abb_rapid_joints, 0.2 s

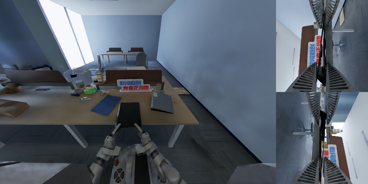R joints -92 -12 -27 -81 -91 2 -34, 301 46 8, 85 53 0, 0 0 100, 11. L joints 104 22 11 -88 78 -3 40, 288 186 14, 96 -28 0, 0 0 -100, 25. Base. Camera -113 23 636, 84 0 -55, 0 -100 0
T_ROB_R: MoveAbsJ [-91.5,-12.0,-27.4,-80.9,-91.3,1.7,-33.7], vmax, fine, tool0;
T_ROB_R: g_MoveTo 10.8;
T_ROB_L: MoveAbsJ [104.5,22.1,11.0,-88.0,77.6,-3.0,39.9], vmax, fine, tool0;
T_ROB_L: g_MoveTo 25.0;
Set_base [0.0,0.0,0.0];

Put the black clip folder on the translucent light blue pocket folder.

T_ROB_R: MoveAbsJ [-91.4,-11.8,-27.2,-80.2,-90.9,1.8,-34.4], vmax, fine, tool0;
T_ROB_R: g_MoveTo 0.0;
T_ROB_L: MoveAbsJ [104.4,22.2,11.0,-87.9,77.6,-3.1,39.9], vmax, fine, tool0;
T_ROB_L: g_MoveTo 0.0;
